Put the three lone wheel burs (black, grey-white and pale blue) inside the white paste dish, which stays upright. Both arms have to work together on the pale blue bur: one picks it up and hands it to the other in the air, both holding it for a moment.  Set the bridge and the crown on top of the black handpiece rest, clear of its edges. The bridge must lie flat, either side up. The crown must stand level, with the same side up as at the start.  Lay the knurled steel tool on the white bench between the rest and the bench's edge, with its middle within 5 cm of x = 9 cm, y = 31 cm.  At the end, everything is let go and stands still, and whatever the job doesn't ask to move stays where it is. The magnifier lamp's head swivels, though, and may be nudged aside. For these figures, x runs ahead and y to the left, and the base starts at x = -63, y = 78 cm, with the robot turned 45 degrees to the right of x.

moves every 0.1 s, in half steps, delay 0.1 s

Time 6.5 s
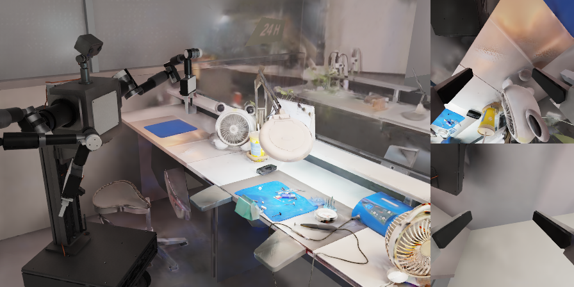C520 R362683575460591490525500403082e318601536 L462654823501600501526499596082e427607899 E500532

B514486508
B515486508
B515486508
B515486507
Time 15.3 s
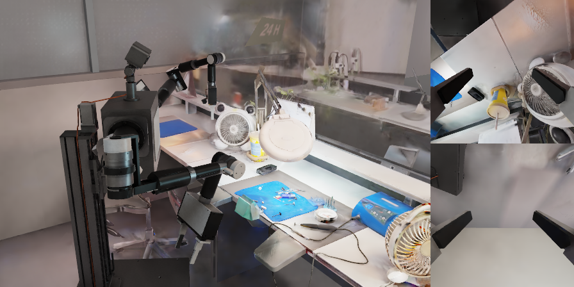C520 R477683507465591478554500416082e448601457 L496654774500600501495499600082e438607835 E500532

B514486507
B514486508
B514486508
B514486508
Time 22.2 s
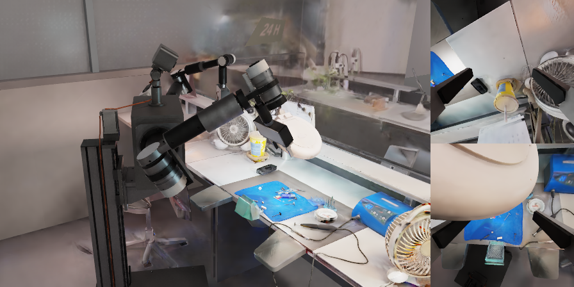C520 R574652640544581539562504422082e540569525 L509654761500600501485499599082e446607816 E500532

R553502482502482484500e511522455
R530502488502490490500e504512472
R511502496e502504490
hold
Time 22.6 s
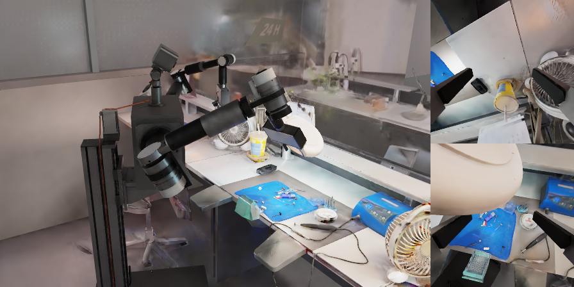C520 R581652638547577544569500427082e543574519 L509654761500600501485499599082e446607816 E500532

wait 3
R500540490494506511500e511516510
R487638468480520537500e534556542
R450730444462534561500e553602577
R407756433453536572500e552628595
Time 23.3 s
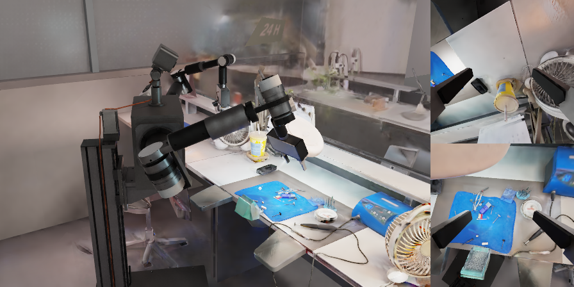C520 R578679630530592525556504417082e547584526 L509654761500600501485499599082e446607816 E500532

R385716444456530564500e535624586
R410632466471518542500e519586560
R459550490489504517500e507534523
R494508499
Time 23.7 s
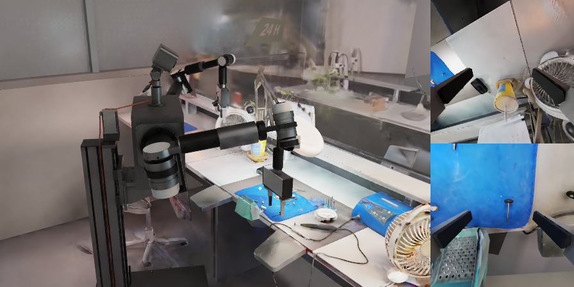C520 R560710622500600501542501409082e554602539 L509654761500600501485499599082e446607816 E500532

hold
hold
hold
R500502498500500500460
R503502496500500500460
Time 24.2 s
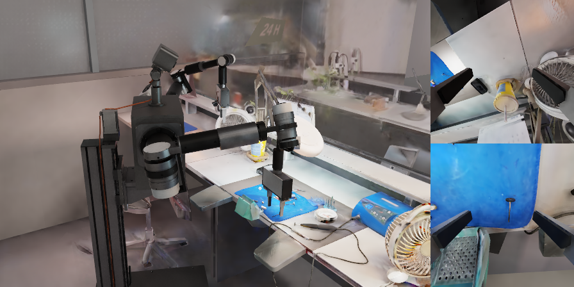C520 R561710622500600501542501409055e554603539 L509654761500600501485499599082e446607816 E500532

R502502498500500500463
R504502499500500500473
R505502497500500500492
R503504496
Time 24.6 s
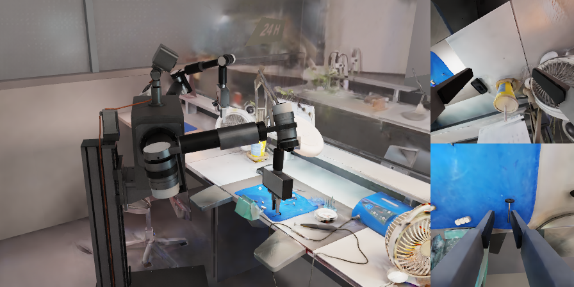C520 R561710622500600501542501409019e554603539 L509654761500600501485499599082e446607816 E500532

R503504496
hold
R502502498
R505502497
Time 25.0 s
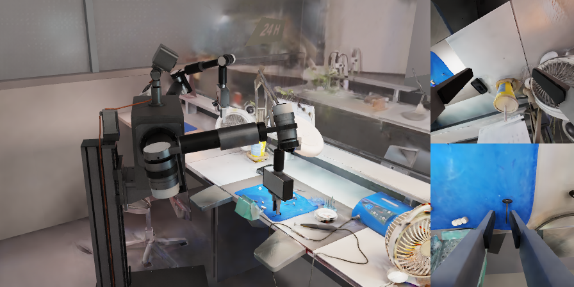C520 R562711621500600501542501409018e554603539 L509654761500600501485499599082e446607816 E500532

R505504497
R502504498
hold
R500504500
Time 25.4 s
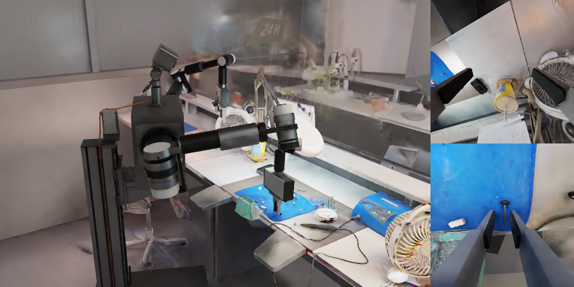C520 R562711621500600500542500409018e554603539 L509654761500600501485499599082e446607816 E500532

R500506500
R500504500
R500504500
R502504500
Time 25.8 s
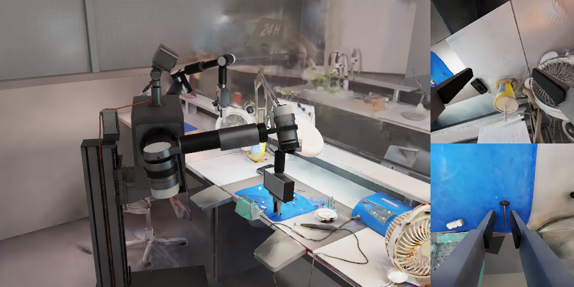C520 R562712621500600500542500409018e554604539 L509654761500600501485499599082e446607816 E500532

R500506498
R500506498
R500504500
R500504500
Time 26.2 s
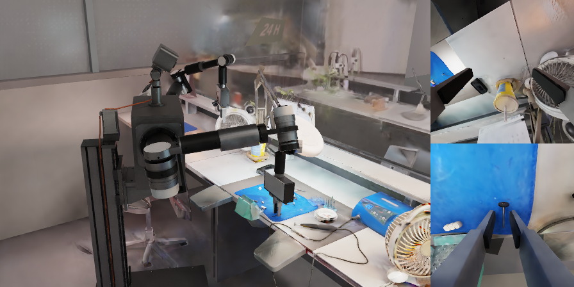C520 R562713620500600500542500409018e554605539 L509654761500600501485499599082e446607816 E500532

R500504500
R500504500
R500506500
R500506500
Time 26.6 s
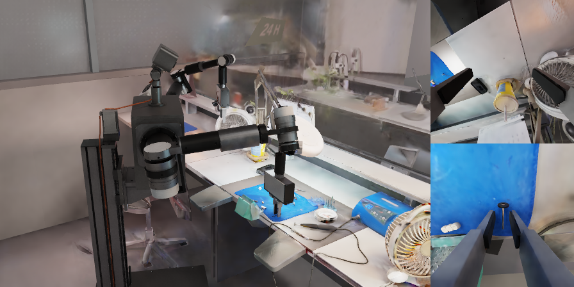C520 R563714620500600500542501409018e554605539 L509654761500600501485499599082e446607816 E500532

R500504500
R500504500
R500504500
R500500500
hold
R500500500
R498498500
hold
R500494500
R502490500
R500494500
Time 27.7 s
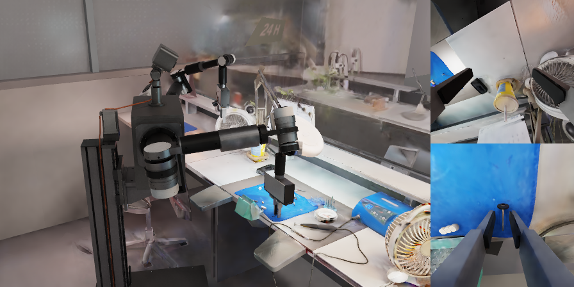C520 R563714620500600501542500409018e554605539 L509654761500600501485499599082e446607816 E500532

hold
hold
hold
R500500500500500500482
R500500500500500500482
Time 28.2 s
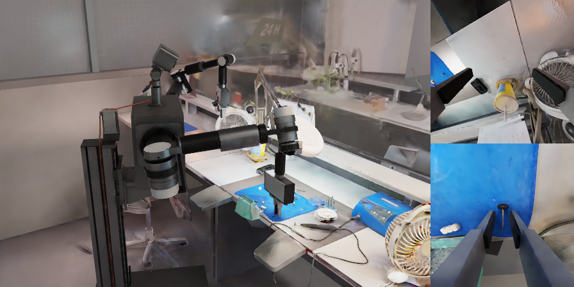C520 R563714620500600501542500409001e554605539 L509654761500600501485499599082e446607816 E500532

hold
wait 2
R502482498
R502464498
R521448479502504510500
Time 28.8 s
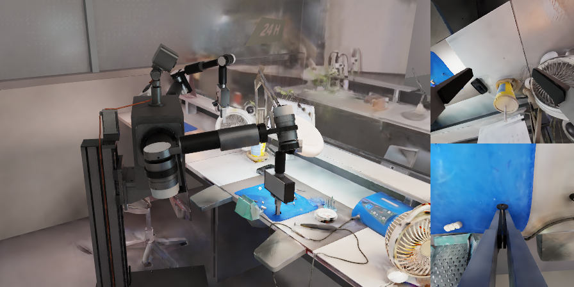C520 R563710620500600500542500409001e554604537 L509654761500600501485499599082e446607816 E500532

R537438455505506523500
R529464470502504514500
R509492493
hold
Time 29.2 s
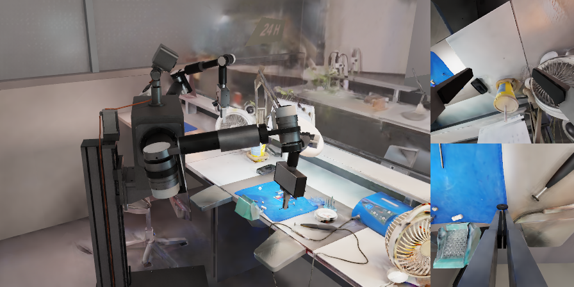C520 R568702614490600502539505408001e554603531 L509654761500600501485499599082e446607816 E500532

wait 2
R521502509504512499500e500504500
R571510527511538496500e503516505
R628516538515566492500e504530511
R663518533520584491500e506538515
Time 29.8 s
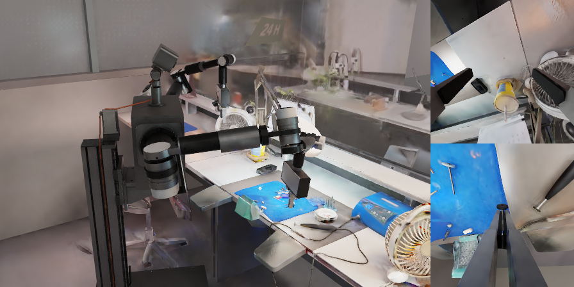C520 R583704619495599511512512401001e555606532 L509654761500600501485499599082e446607816 E500532

R672518516520586491500e504540513
R648516498517572493500e504536513
R592510492511544496500e501522508
R533504493504516499500e501508504
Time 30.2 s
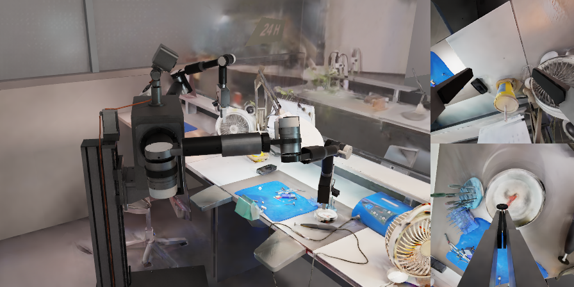C520 R614707621511597523462525411001e556612534 L509654761500600501485499599082e446607816 E500532

R504502501
hold
hold
hold
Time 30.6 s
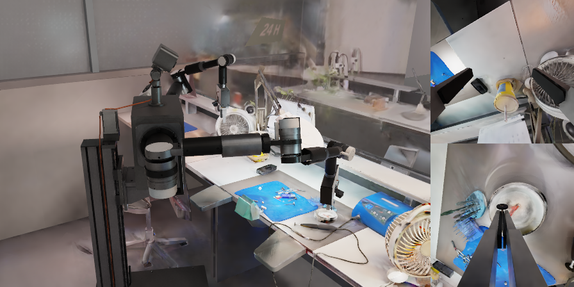C520 R615707621511597523461526412001e556614534 L509654761500600501485499599082e446607816 E500532

R502512500e501508504
R504534501e501524508
R502540500e501528508
R498520500e501514506
R498504500
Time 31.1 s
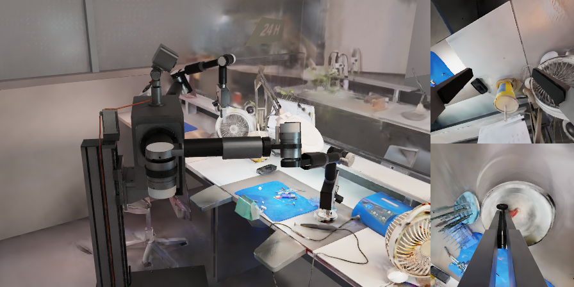C520 R615713621510597523461526412001e556616535 L509654761500600501485499599082e446607816 E500532

hold
hold
hold
R500500500500500500516
R500500500500500502516
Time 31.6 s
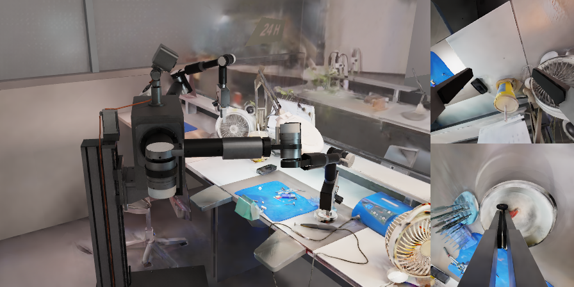C520 R615713621510597524460526412011e556617535 L509654761500600501485499599082e446607816 E500532

hold
hold
hold
hold
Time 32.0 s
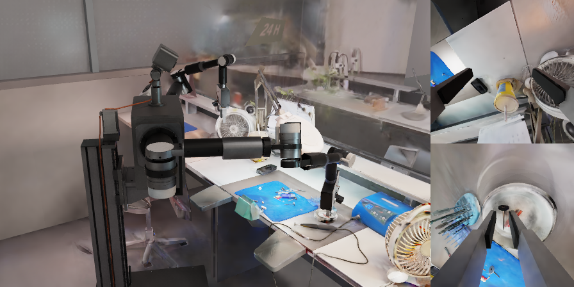C520 R615713621511597524461526412016e556616535 L509654761500600501485499599082e446607816 E500532

R500482502
R498464502
R478448485513500492500
R455440465526502486500
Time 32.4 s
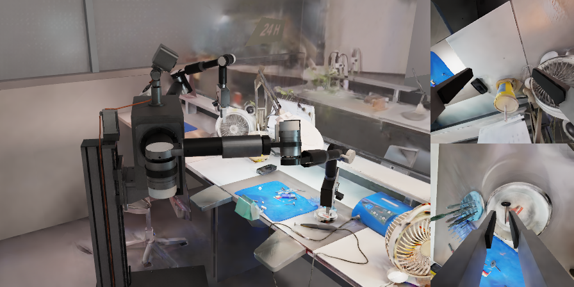C520 R612706623512595529462531413016e555613531 L509654761500600501485499599082e446607816 E500532

R475462464515502492500
R497490483
hold
hold
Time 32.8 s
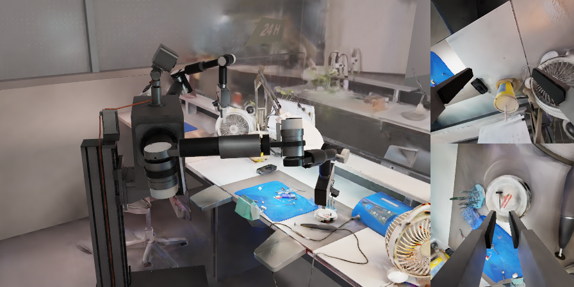C520 R609701617516593534462538416016e554608518 L509654761500600501485499599082e446607816 E500532

hold
R489506508494498499500e502496514
R457518532481490495500e502488553
R424526559468482487500e501478599
R408526573457476475500e492470634
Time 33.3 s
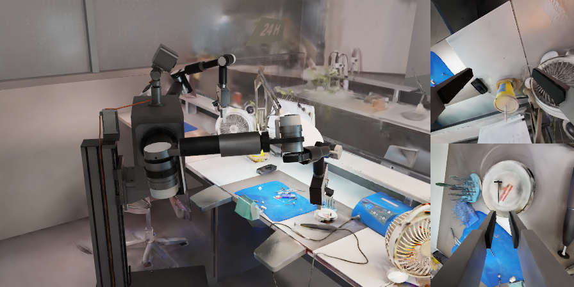C520 R600705623519596522469527409016e554605530 L509654761500600501485499599082e446607816 E500532

R409518577455474465500e479468655
R419502579460474456500e465468654
R434488575471476453500e456472641
R450482563482480461500e457480609
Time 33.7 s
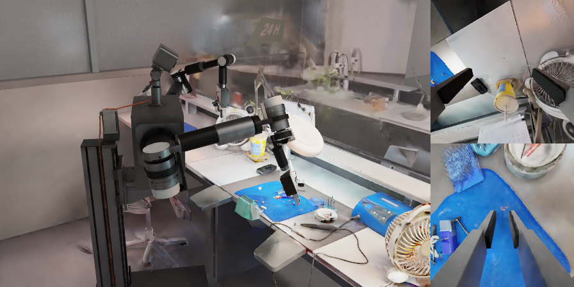C520 R583707639547588500490505401016e549600557 L509654761500600501485499599082e446607816 E500532

R469486542489488476500e469490568
R485494518495496491500e488496526
R497500504
hold
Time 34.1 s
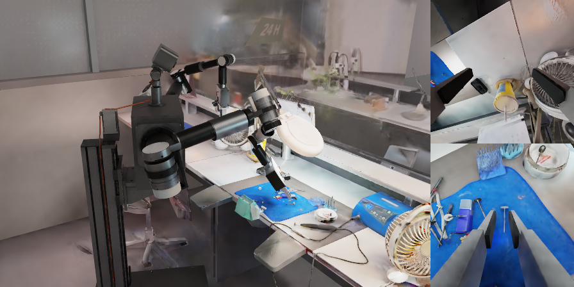C520 R579705644556583498496500400016e544598569 L509654761500600501485499599082e446607816 E500532

hold
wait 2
R502516498e504512499
R505550497e508540503
R503558496e507546505
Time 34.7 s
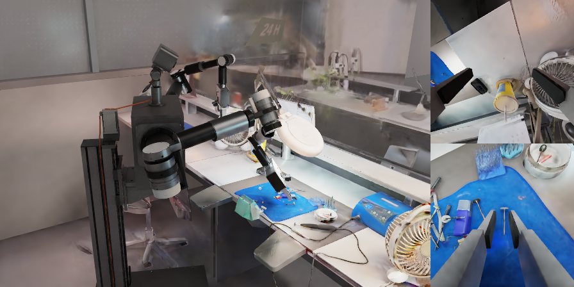C520 R581710643556582498495500400016e545600569 L509654761500600501485499599082e446607816 E500532

R498532498e504522503
R498508500
hold
hold
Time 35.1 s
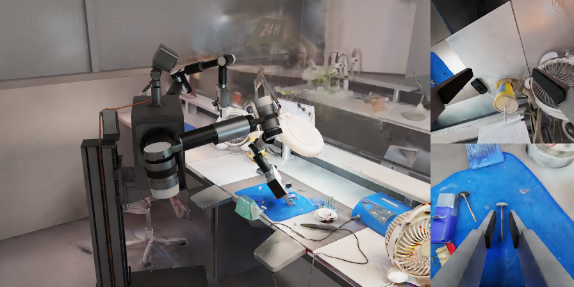C520 R581714643556583497495500400016e546604569 L509654761500600501485499599082e446607816 E500532

hold
hold
R500500500500500500484
R500500500500500500484
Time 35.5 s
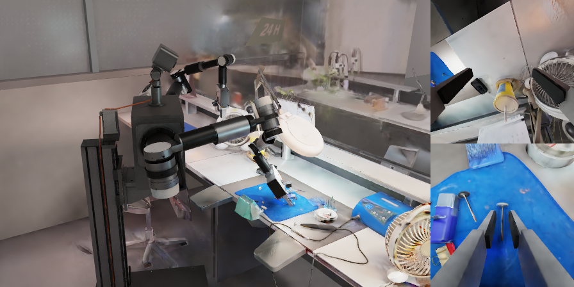C520 R581714643557582498495500400001e546604569 L509654761500600501485499599082e446607816 E500532

hold
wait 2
R500482502
R500464502
R522456489503496492500
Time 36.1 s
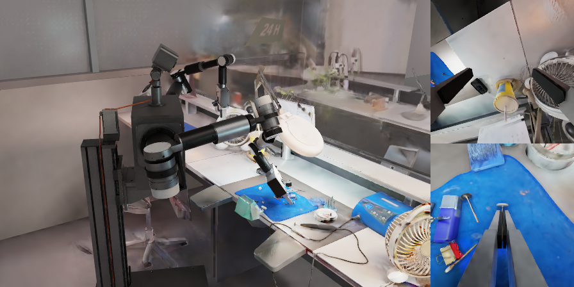C520 R581711643556583498496500400001e546603567 L509654761500600501485499599082e446607816 E500532

R544456474506494485500e520490448
R546458467507494483500e521496441
R537460469506494487500
R523476481503498492500
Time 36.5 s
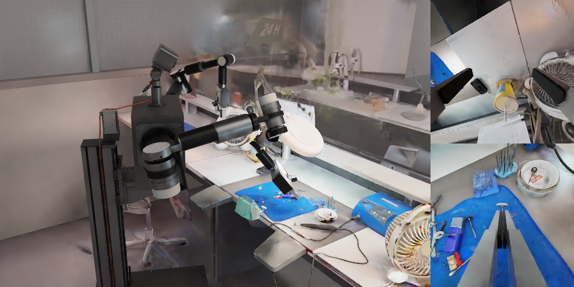C520 R589701637565576504501505400001e549599560 L509654761500600501485499599082e446607816 E500532

R507492495
hold
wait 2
R550514461497508495500e503504490
R641532386490526488500e512514476
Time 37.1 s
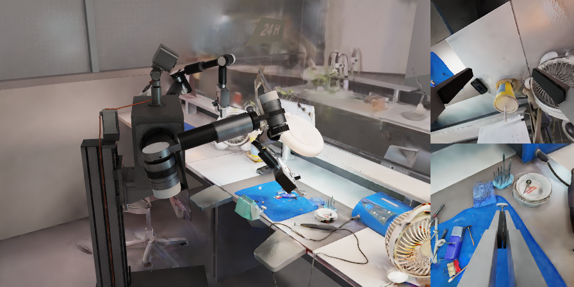C520 R594702635567574503499505400001e549598556 L509654761500600501485499599082e446607816 E500532

R652530366488530486500e512518474
R572514430495514493500e506508487
R512504488
hold
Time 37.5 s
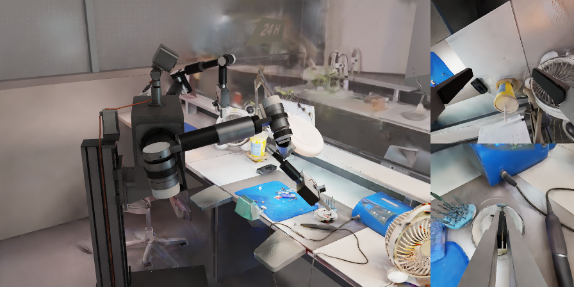C520 R614705616571569490485500401001e551600553 L509654761500600501485499599082e446607816 E500532

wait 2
R498512500e501508504
R495534503e502524510
R495538503e502528512
R496520501e501514508
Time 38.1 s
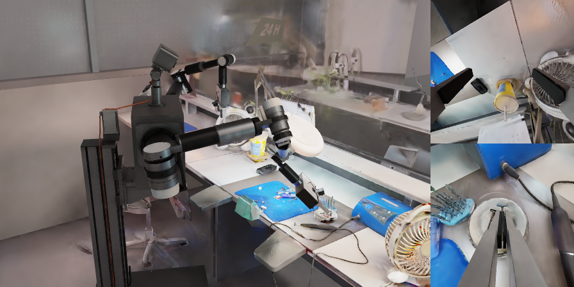C520 R613711617571570490485501401001e551602554 L509654761500600501485499599082e446607816 E500532

R498504500
hold
hold
hold
R500500500500500500516
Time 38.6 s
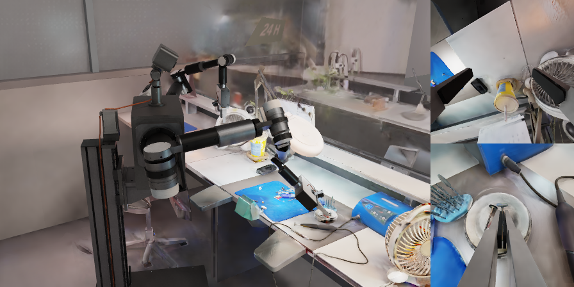C520 R613711617571570490485500401001e551604555 L509654761500600501485499599082e446607816 E500532

R500500500500500500516
hold
hold
hold
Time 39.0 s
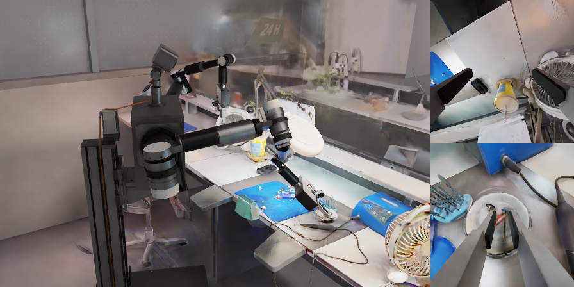C520 R613711617571570490485500401016e551603555 L509654761500600501485499599082e446607816 E500532

hold
R500482500
R500462500
R502432500
R502412500e496456473
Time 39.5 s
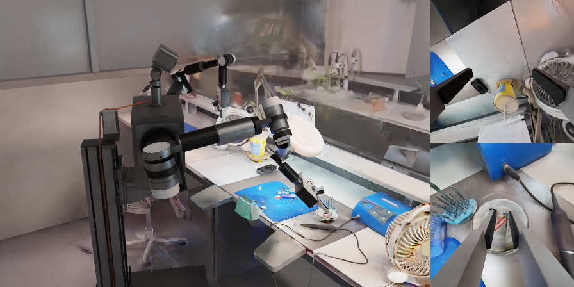C520 R613703617571570490486501401016e551600553 L509654761500600501485499599082e446607816 E500532

R504444503e499478480
R502486502
hold
hold
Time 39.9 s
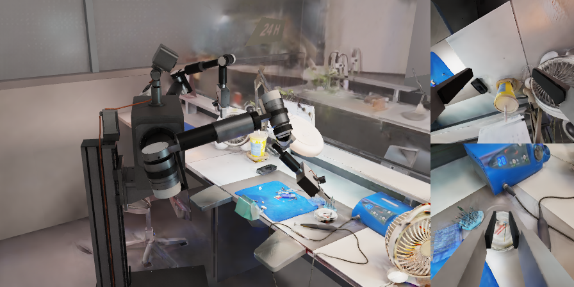C520 R614696617571569490486501401016e550595551 L509654761500600501485499599082e448606815 E500532

L505502497502506500500e510496498
L519508485510524500500e538484490
L533516467520546501500e574472479
L544526448528566502500e605468464
L554536427530582505500e627472449
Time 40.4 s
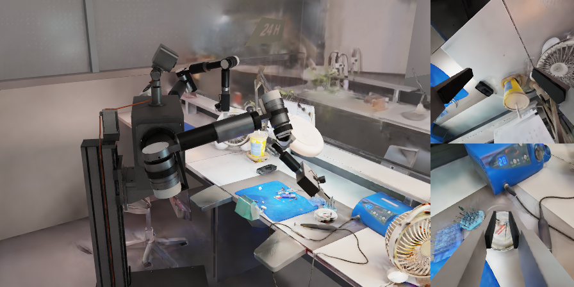C520 R614696618571569490486501401016e550595551 L515658755502599514518486597082e461603810 E500532

L555544407529592507500e640482433
L549550390527598508500e644496419
L539552377525598508500e636508408
L526552372519590507500e622520406
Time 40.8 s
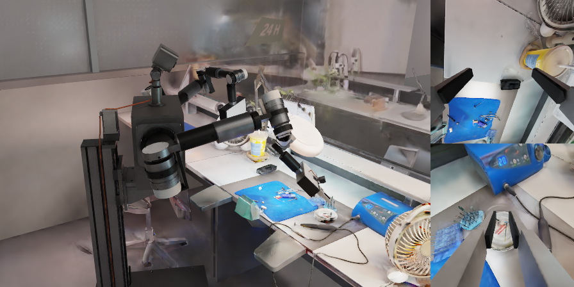C520 R614696618571570490486501401016e550595551 L527668732514595529578471556082e488601795 E500532

L512546384513578506500e596526414
L502536405509560505500e570522430
L497522443506534503500e541514454
L497508479502512500500e515506482
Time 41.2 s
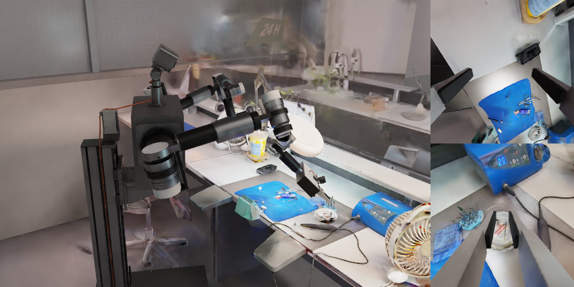C520 R614696617571570490485501401016e550595550 L528676712524593527595471513082e504605781 E500532

L501500496
hold
hold
hold
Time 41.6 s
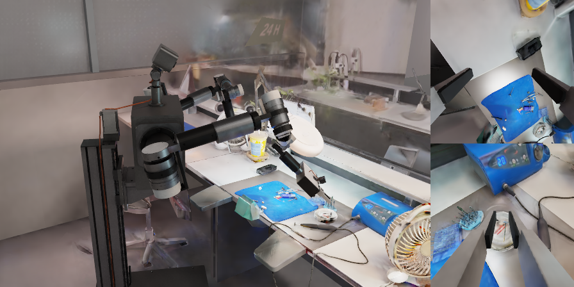C520 R614696617571570490485501401016e550595551 L528676712524593527595472512082e507605778 E500532

L506508489502504502500e508498487
L522532461505514509500e528496460
L541560431508528515500e548494426
L554584411511536518500e558492398
L561600406514540516500e560494376
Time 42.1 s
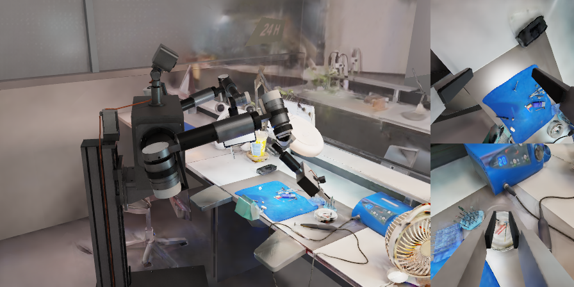C520 R614696618571570490486501401016e550595551 L537687698521594527598481492082e514605765 E500532

L562604412516542513500e552498371
L560594428517540509500e541502377
L549576447516532504500e526502399
L531546470510518502500e514502437
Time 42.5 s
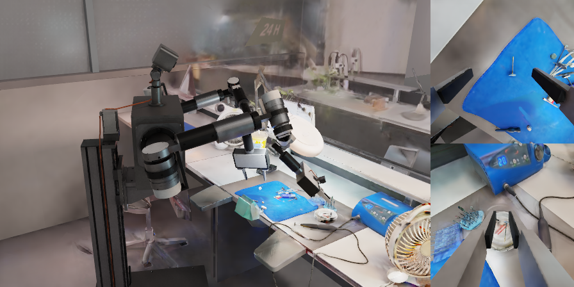C520 R614696617571570490486501401016e550595551 L549707682523592531592490462082e523604743 E500532

L510516489504506501500e503500478
hold
hold
hold
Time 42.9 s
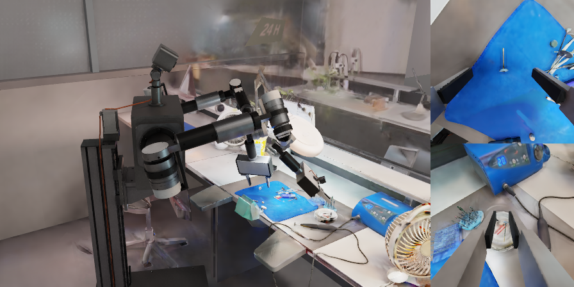C520 R614696617571570490486501401016e550595550 L551709680524592532591491460082e524605737 E500532

hold
L502502500500500500460
L502502502500500500460
L502504502500500500473
L502504502500500500484
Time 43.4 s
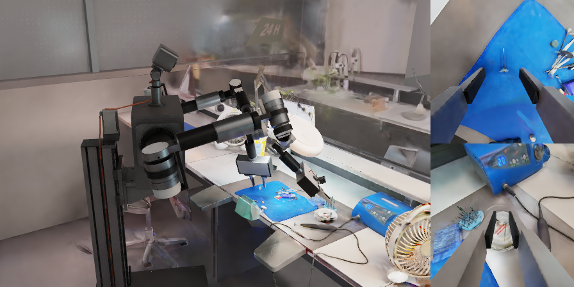C520 R614696617571570490486501401016e550595550 L551710680523592532591491460035e524605737 E500532

L502504502500500500495
L502504500
L502504500
L504502503
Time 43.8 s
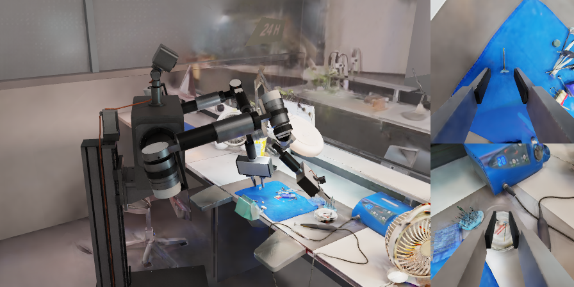C520 R614696617571570490486501401016e550595550 L551711681523592532591491459031e524605737 E500532

L504504503
L502504500
L502504502
L502504502
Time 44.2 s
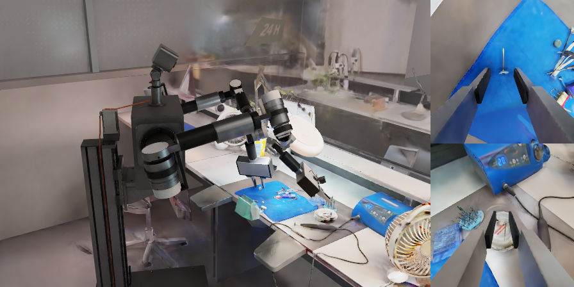C520 R614696617571570490486501401016e550595550 L552712681524592532591491459031e524606737 E500532

L502504500
L502504500
L500504500
L500504500
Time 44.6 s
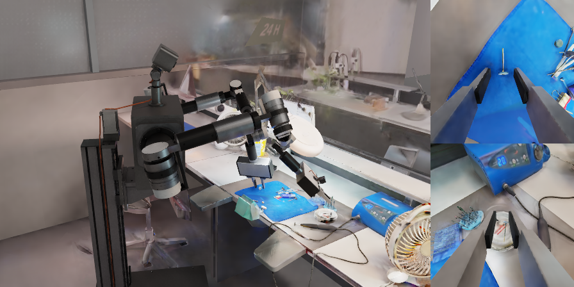C520 R614696617571570490486501401016e550595550 L552712681523592532591491459031e524606737 E500532

L500506500
L500506500
L502504500
L502504500
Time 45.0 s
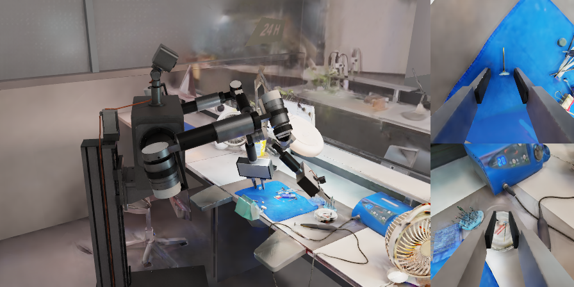C520 R614696617571570490486501401016e550595550 L552713681523592532591491459031e524607737 E500532

L500504500
L500504500
L500500500
L500500500
hold
hold
L500496500
L500492500
L502494500
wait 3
L500500500500500500478
L500500500500500500478
